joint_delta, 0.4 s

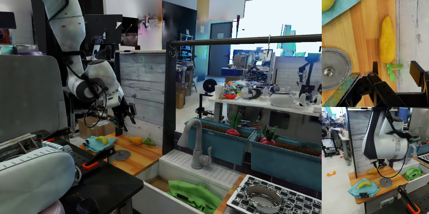R joints 20 50 -3 -118 33 194 78, 627 109 113, 43 -2 -90, 90 -4 43, 50. Camera 23 -598 459, 74 62 -26, 64 -77 0

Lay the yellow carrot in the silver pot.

R503604484619501479513493
